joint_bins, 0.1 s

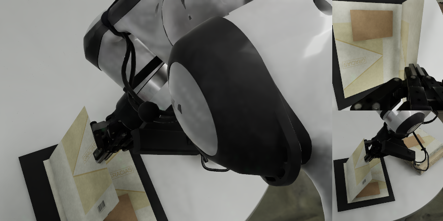R joints 17 32 0 -123 65 140 -49, 493 250 152, -11 58 -81, -14 79 59, 4. Camera 1 217 1032, 54 -9 -84, -17 -98 0

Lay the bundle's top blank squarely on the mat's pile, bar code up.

125 134 128 131 129 128 123 52
